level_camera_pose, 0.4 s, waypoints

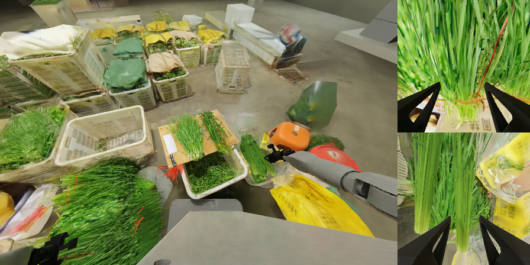R 604 916 335, -13 94 30, 91 0 41, 57. L -760 894 -212, -15 99 -3, 31 2 -95, 89. Base. Camera 1176, 1 84 54, 100 -1 0
R651729334487594530591500541057 L310723197485599497531502405089 B500500500

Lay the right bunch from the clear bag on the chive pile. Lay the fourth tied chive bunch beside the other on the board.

R651738333487594531591500541059 L305733197481598497530503405090
